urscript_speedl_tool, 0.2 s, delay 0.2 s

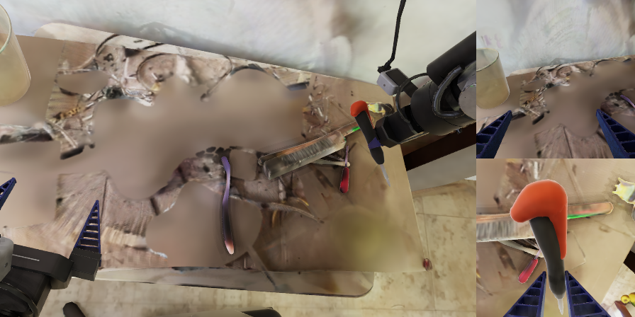R 442 602 260, -3 100 8, 92 0 39, 24. L -123 491 96, 21 28 94, 97 2 -22, 103. Camera 694, 23 92 31, 97 -24 0

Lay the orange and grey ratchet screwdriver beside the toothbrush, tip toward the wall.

speedl(in_tool([0.000, -0.052, -0.040, 0.06, -0.05, -0.71]), a=5) # right
rq_move(255) # right
speedl(in_tool([0.000, 0.000, 0.000, 0.00, 0.00, 0.00]), a=5) # left
rq_move(0) # left
